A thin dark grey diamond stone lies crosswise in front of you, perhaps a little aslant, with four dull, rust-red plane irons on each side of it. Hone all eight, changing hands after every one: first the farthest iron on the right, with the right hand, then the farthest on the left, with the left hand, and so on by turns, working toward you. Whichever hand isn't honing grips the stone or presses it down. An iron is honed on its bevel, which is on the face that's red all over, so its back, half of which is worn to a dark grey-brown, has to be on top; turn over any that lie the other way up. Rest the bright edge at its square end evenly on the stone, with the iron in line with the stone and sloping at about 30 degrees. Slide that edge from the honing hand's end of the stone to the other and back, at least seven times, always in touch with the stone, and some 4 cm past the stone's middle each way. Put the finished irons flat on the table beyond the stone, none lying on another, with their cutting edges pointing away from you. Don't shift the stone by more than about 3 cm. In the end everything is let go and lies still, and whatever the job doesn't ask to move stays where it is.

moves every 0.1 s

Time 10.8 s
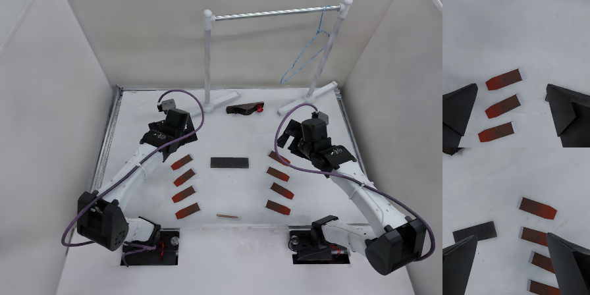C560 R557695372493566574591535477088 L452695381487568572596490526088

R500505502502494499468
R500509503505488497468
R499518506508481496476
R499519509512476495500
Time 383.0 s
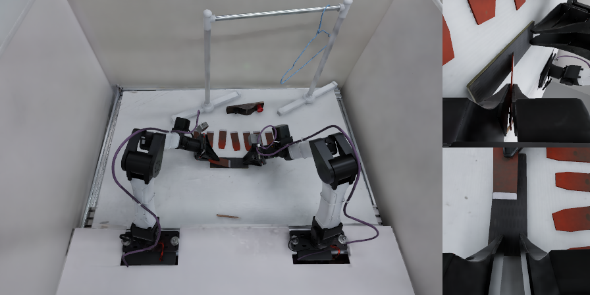C560 R518738376407538499498496600020 L491735378588547502547412498002

R506511496496503495500 L522509505502494508498
R506511496496503495500 L522509504502494508498
R506511496496503495500 L521509504502494508498
R506511496496503495500 L519509504502493508498
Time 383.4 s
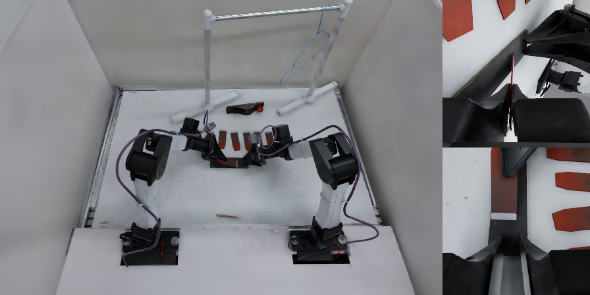C560 R518738376407538499498496600020 L500734377587549502549413499002

R506511497496503495500 L497510502501496507498
R506511497496503495500 L475511500501499505498
R506511497496503495500 L465512499501500505498
R506511496496503495500 L454512497501500504498
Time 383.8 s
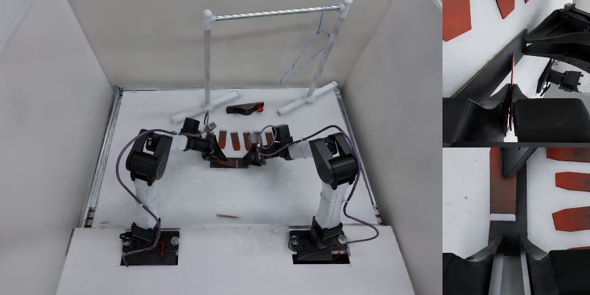C560 R518738376407538499498496600020 L498735377587549502549413498002

R506511496496503495500 L450511498502500503498
R506511496496503495500 L450511497502500503498
R506511496496503495500 L459510495502500504498
R506511496496503495500 L465510493502500504498
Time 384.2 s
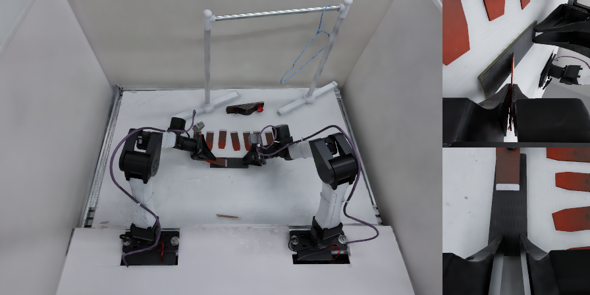C560 R518738376407538499498496600020 L486735378588547503547412499002

R506511496496503495500 L471510493502500504498
R506511496496503495500 L472509494502500504498
R506511496496503495500 L473509494502499505498
R506511497496503495500 L476509494502499505498
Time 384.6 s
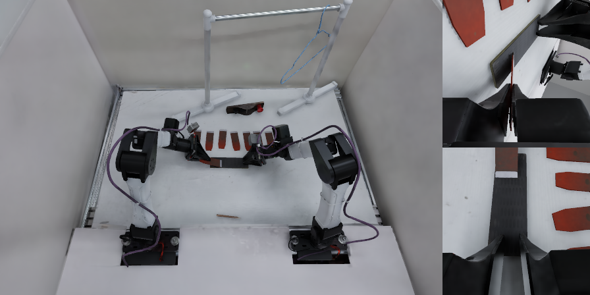C560 R518738376407538499498496600020 L481735378589545503545411498002

R506511497496503495500 L479509495502499505498
R506511497496503495500 L483506497500499504498
R506511496496503495500 L486503498499498503498
R506511496496503495500 L489501500498497501498
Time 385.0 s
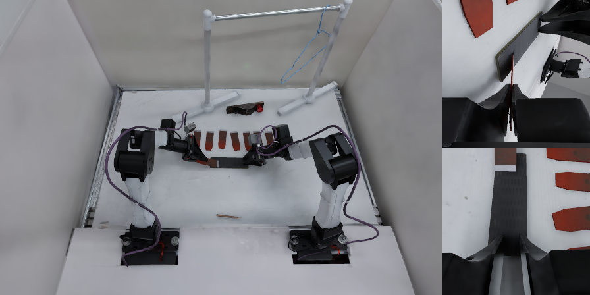C560 R518738376407538499498496600020 L478735377589545503545411499002

R506511496496503495500 L491500502
R506511496496503495500 L493500502
R506511497496503495500 L494500501
R506511496496503495500 L495500501
R506511496496503495500 L495500501
R506511496496503495500 L495500501
